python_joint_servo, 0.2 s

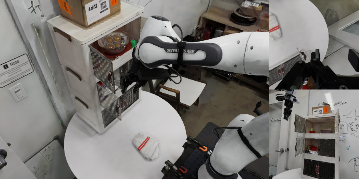R joints 3 -25 1 -137 23 120 14, 454 104 695, 13 32 -94, 32 88 35, 54. Camera 5 539 1357, 48 -50 -72, -72 -69 0
arm.servo_j([0.050, -0.431, 0.023, -2.383, 0.394, 2.087, 0.248])
arm.gripper.move(0.054)

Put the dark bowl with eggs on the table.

arm.servo_j([0.011, -0.373, 0.003, -2.341, 0.384, 2.136, 0.284])
arm.gripper.move(0.046)
